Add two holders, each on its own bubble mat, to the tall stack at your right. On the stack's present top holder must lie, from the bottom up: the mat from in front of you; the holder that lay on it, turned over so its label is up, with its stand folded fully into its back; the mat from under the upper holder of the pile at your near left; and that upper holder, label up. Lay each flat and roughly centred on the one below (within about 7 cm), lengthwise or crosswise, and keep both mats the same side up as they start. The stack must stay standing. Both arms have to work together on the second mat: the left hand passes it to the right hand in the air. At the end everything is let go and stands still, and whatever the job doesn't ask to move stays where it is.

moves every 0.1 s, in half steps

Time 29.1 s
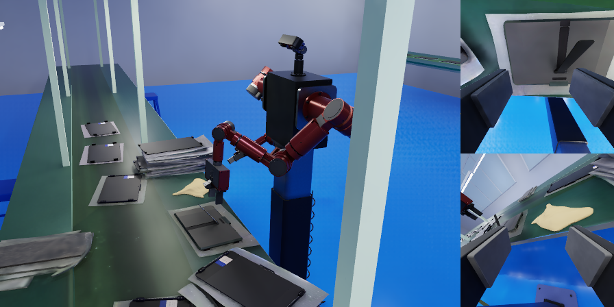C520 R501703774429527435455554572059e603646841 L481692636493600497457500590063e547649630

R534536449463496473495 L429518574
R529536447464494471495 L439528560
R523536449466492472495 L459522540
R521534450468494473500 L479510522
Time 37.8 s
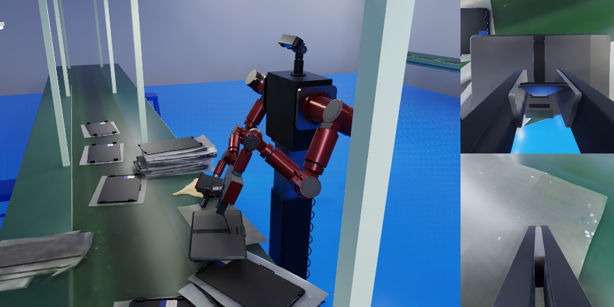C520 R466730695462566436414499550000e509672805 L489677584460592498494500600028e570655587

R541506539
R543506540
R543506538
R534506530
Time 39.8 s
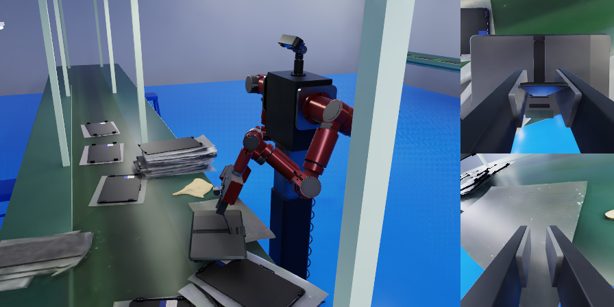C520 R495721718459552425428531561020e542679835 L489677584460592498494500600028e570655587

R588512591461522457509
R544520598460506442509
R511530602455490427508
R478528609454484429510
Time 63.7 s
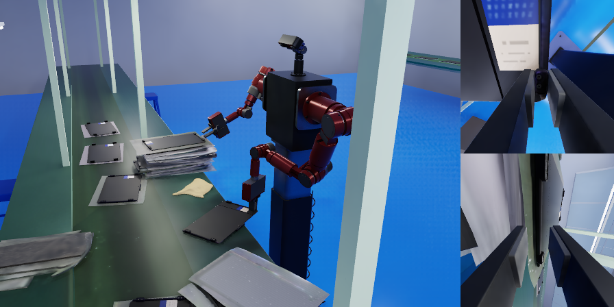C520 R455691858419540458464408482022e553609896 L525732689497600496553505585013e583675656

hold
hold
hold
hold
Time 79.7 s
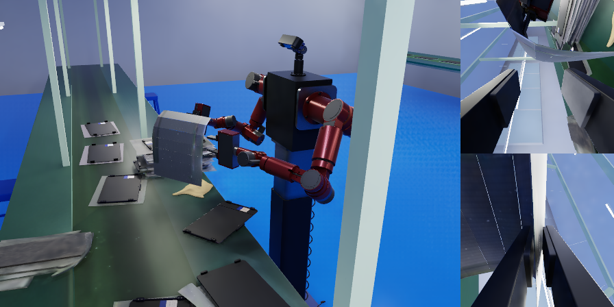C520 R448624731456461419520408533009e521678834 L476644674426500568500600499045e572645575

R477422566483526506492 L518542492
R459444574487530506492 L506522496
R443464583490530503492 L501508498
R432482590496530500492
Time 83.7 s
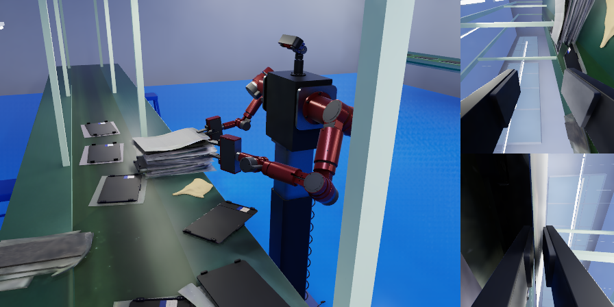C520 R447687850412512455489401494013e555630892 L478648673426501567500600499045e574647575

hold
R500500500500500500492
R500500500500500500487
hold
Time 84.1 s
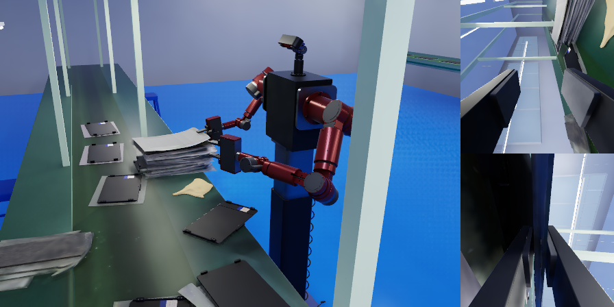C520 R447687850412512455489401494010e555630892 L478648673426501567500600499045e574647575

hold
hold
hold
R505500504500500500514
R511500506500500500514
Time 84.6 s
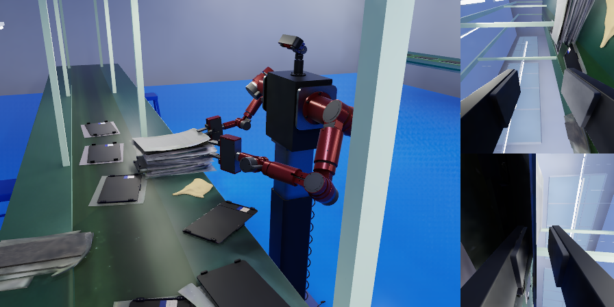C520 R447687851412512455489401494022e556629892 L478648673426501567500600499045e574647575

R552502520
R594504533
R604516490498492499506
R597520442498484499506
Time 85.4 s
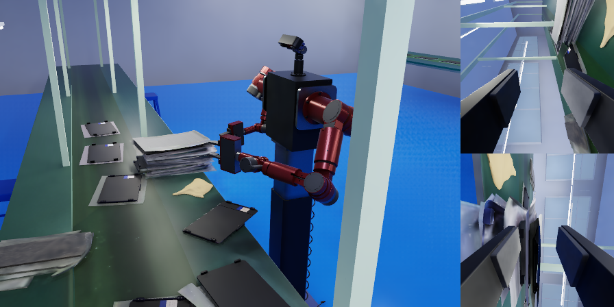C520 R485691832421508439494400495039e568626889 L478648673426501567500600499045e574647575

R572522410497484501500
R563524406497484501500
R552528402497484501505
R543532397498486499505
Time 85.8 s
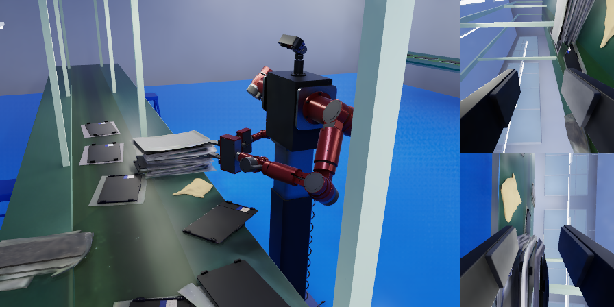C520 R498697810430507429495400495044e572634884 L478648673426501567500600499045e574647575

R530536392500486500500
R523538389500486500500
R519538387500486500500
R517538387498486499500
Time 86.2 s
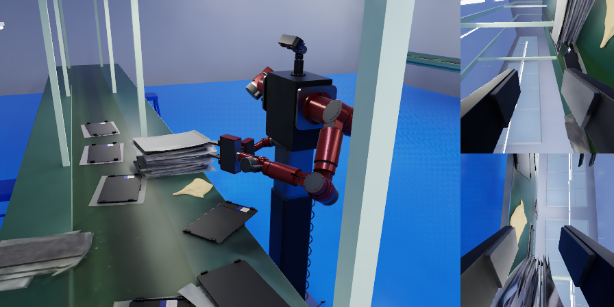C520 R504707786438508422495400494044e572647875 L478648673426501567500600499045e574647575

R515538386498488499500
R516540384500488500500
R518538385500486500500
R518538385500486500500
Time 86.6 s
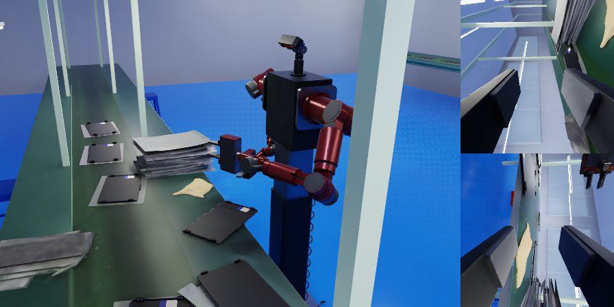C520 R509716761447509416495400492044e570661862 L478648673426501567500600499045e574647575

R516538384499486497500
R517538382499486497500
R516538384500486500500
R516538384500486500500
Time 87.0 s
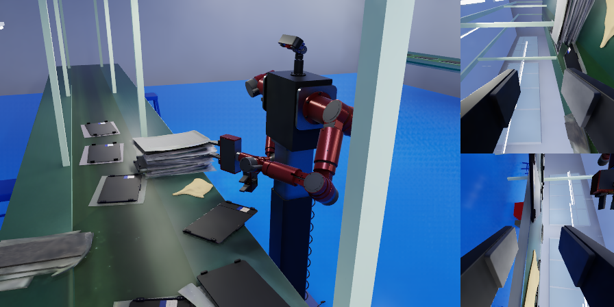C520 R513726736457511410494401491045e564672846 L478648673426501567500600499045e574647575

R511532386500490500500
R503526390500492500500
R495520400
R487514410
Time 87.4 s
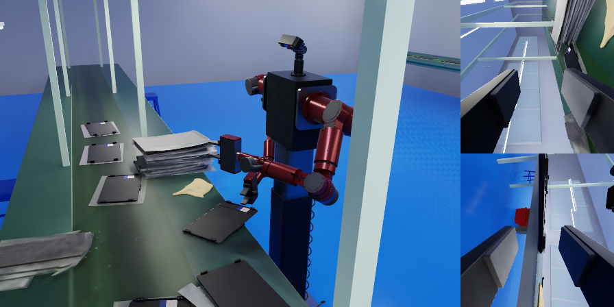C520 R513733715461512408494401490045e559678828 L478648673426501567500600499045e574647575

R489508434
R492502459
R496500482
R500498494
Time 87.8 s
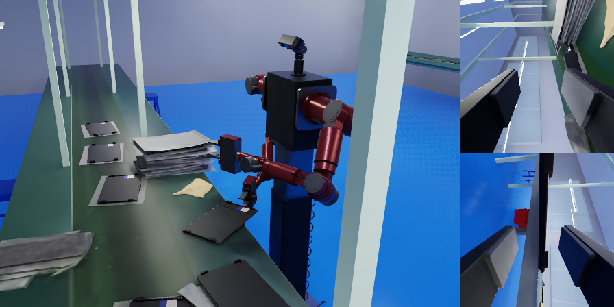C520 R512733707461511408495401490045e556679819 L478648673426501567500600499045e574647575

hold
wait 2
R498500493
R496500488
R488500474498500499494
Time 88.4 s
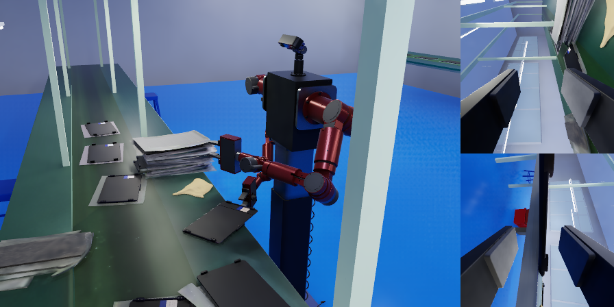C520 R511734705461511408494401490043e556679817 L478648673426501567500600499045e574647575

R483500461498500499494
R480496452499500502492
R479496447499500502493
R489496468500500500484
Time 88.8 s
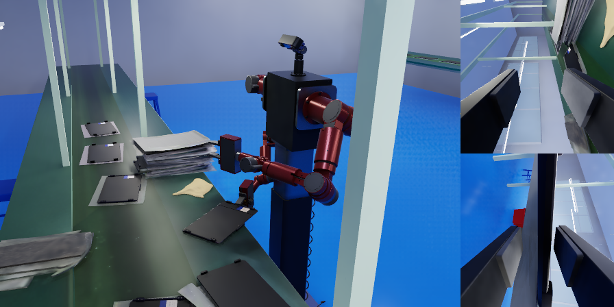C520 R508734696461511408495401490028e552679808 L478648673426501567500600499045e574647575

R497496490500500500485
hold
hold
hold
hold
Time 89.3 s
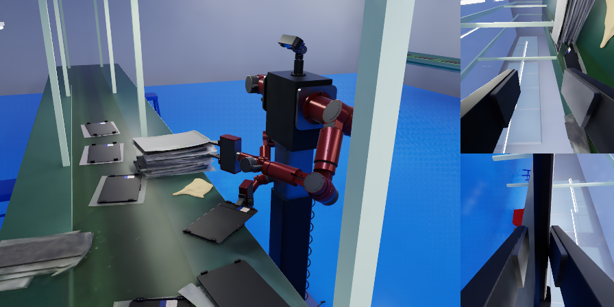C520 R507733695461511408495401490019e551679807 L478648673426501567500600499045e574647575

R500500500500500500489
R500500500500500500489
hold
hold
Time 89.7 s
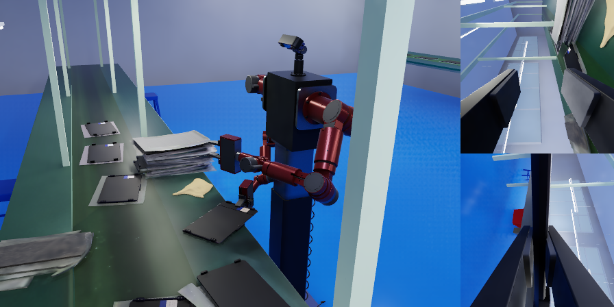C520 R507733695461511408495401490009e551679807 L478648673426501567500600499045e574647575

hold
hold
R500500500500500500491
R500500500500500500491
R500500500500500500492
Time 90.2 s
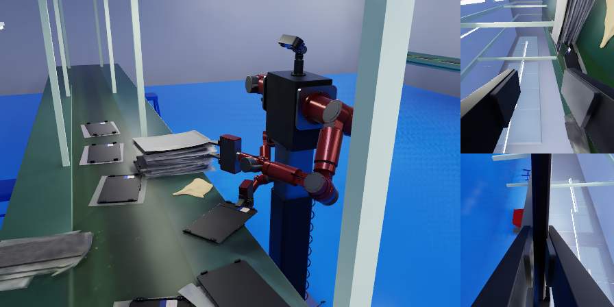C520 R507733695461511408495401491009e552679807 L478648673426501567500600499045e574647575

hold
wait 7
R499488502
R501478503497500501492
R501454509495500502492
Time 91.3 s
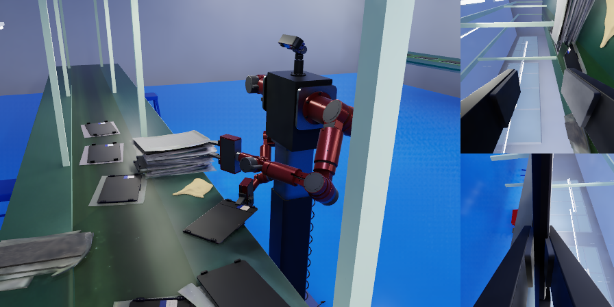C520 R508729695461509408496400492007e553679810 L478648673426501567500600499045e574647575

R501432513494500504493
R497412535490502505494
R492396550486502508495
R487404570491506507495
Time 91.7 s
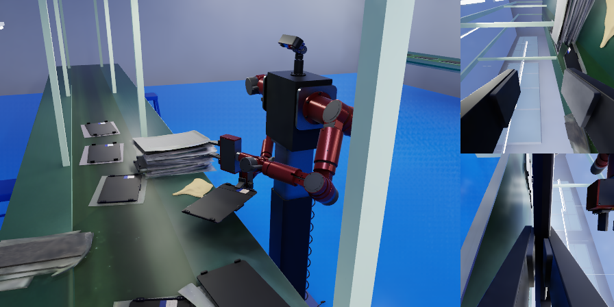C520 R506709703460500408500400500006e560678824 L478648673426501567500600499045e574647575

R482414581494512504495
R478424592497516501495
R477432600500518500495
R476434604499520502495
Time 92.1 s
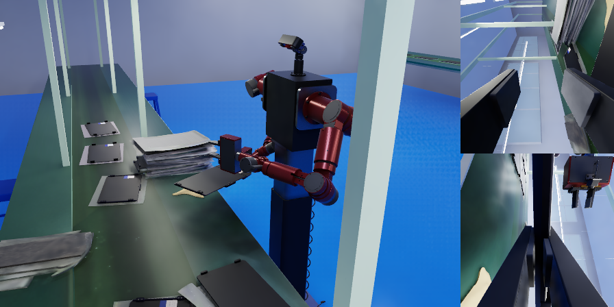C520 R501692724449498414502400501006e573672838 L478648673426501567500600499045e574647575

R475436602500522500495
R473438601500520500495
R469442604498518499495
R467454605500516500495
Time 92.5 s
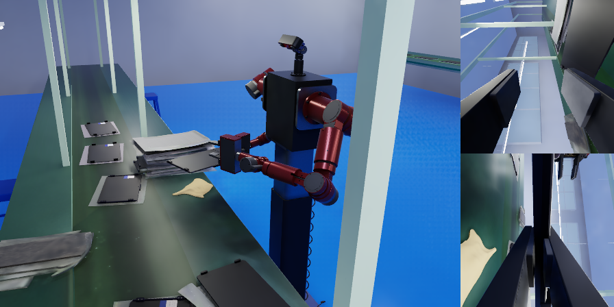C520 R494678746437497422502400502006e583661849 L478648673426501567500600499045e574647575

R462462606500514500494
R458470606500512500494
R455476607502510501494
R450482609502508501494
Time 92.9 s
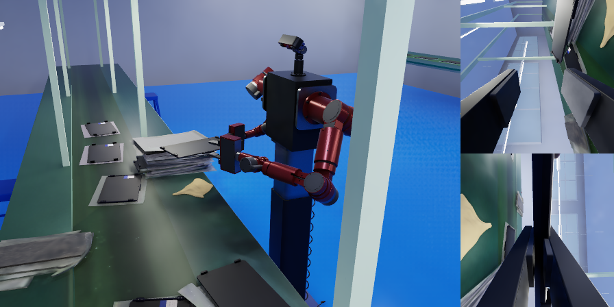C520 R484672770430497429502400502006e582653863 L478648673426501567500600499045e574647575

R448488611502506501494
R448490609504506501494
R448490609504506501494
R448490609503506499494
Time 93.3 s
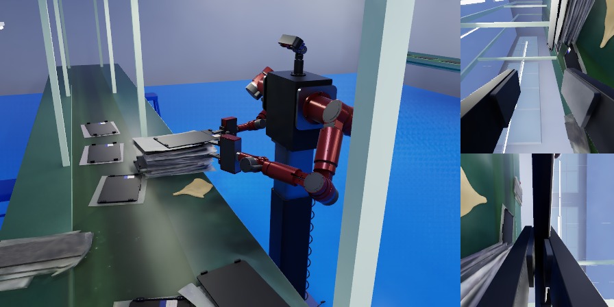C520 R473670794426498433501400502006e574642878 L478648673426501567500600499045e574647575

R446490608503506499494
R445494607504506501494
R445498607504506501494
R445500607503506499494
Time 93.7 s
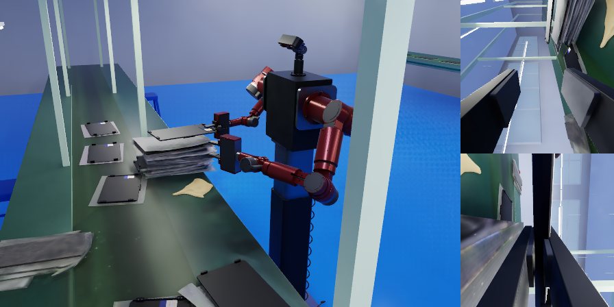C520 R460669819422498437501400501006e565631889 L478648673426501567500600499045e574647575

R443504607503506499494
R441506606504506500494
R439506605504506500494
R448514587503506497494
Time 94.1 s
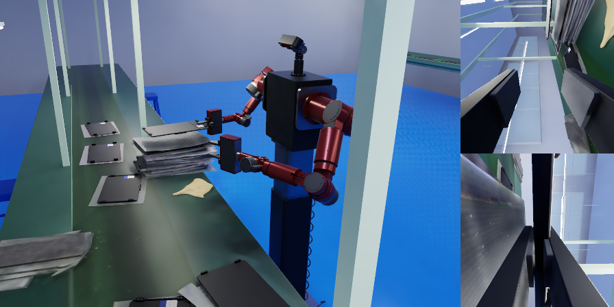C520 R448671842419501441499400500006e555625893 L478648673426501567500600499045e574647575

R458522572504504495494
R477536538505502493494
R493546508508500490494
R498538499505500491494
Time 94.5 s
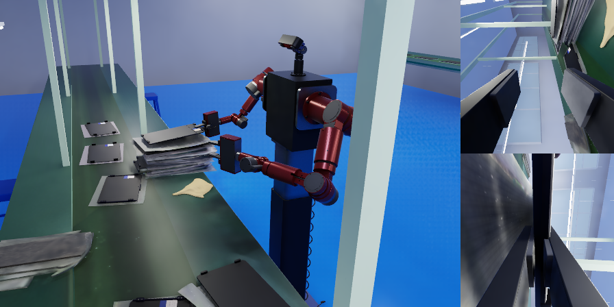C520 R444679849419509443492400496006e550626894 L478648673426501567500600499045e574647575

R499530497
R499516497501500498514
R498502499501500498506e495496502
R500506500507500488504
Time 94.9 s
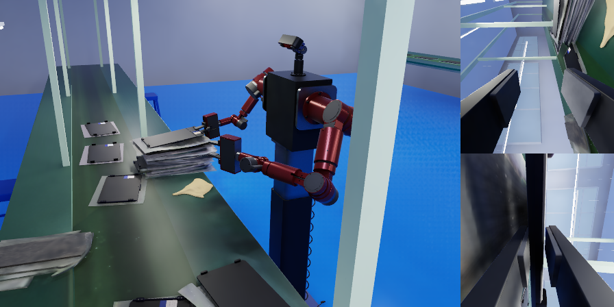C520 R444683849419513443488401494016e549625894 L478648673426501567500600499045e574647575

R502514501514500475500
R503514499515498471500
R503514499515498471500
R519510507512498479500
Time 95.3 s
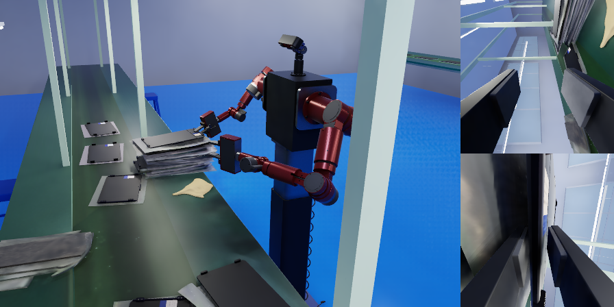C520 R445686849424536446468407483019e546613897 L478648673426501567500600499045e574647575

R537506516508500486500
R555502529503500493506
R569496539501500498506
R567488544501500496516
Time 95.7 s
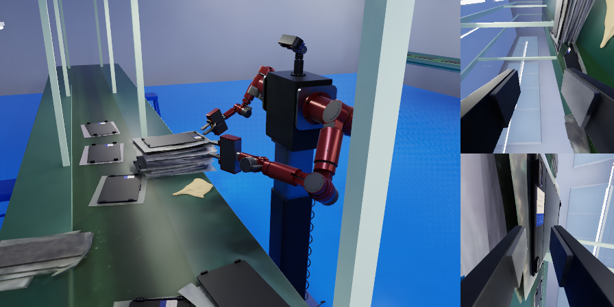C520 R456685856426539446465408482031e550603897 L478648673426501567500600499045e574647575

R560474546501500498515
R542482535501502498508
R528490523501502498505
R513494511
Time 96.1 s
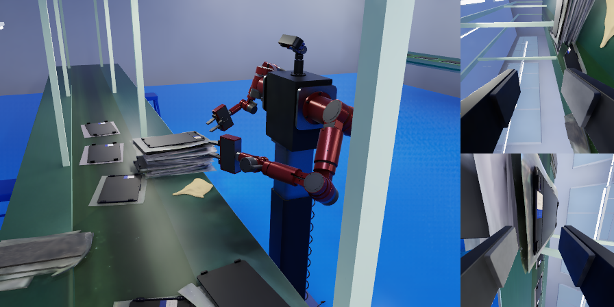C520 R464681862426540446464408482044e553596896 L478648673426501567500600499045e574647575

R503500503
hold
hold
hold
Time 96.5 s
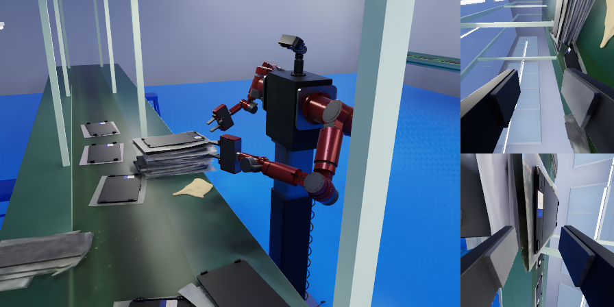C520 R464681862426540446464409481044e553595896 L478648673426501567500600499045e574647575

hold
hold
hold
hold
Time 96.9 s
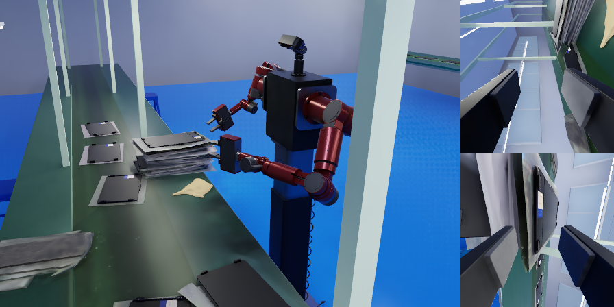C520 R464681862426540446464409481044e553595896 L478648673426501567500600499045e574647575

hold
hold
hold
hold
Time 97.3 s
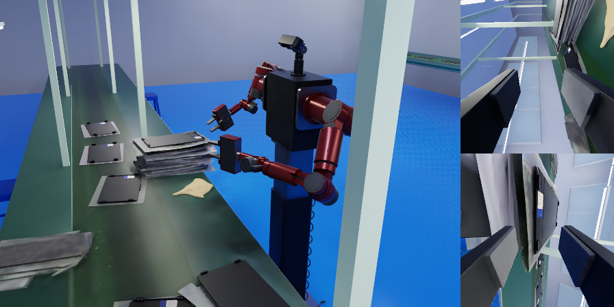C520 R464681862426540446464409481044e553595896 L478648673426501567500600499045e574647575

done
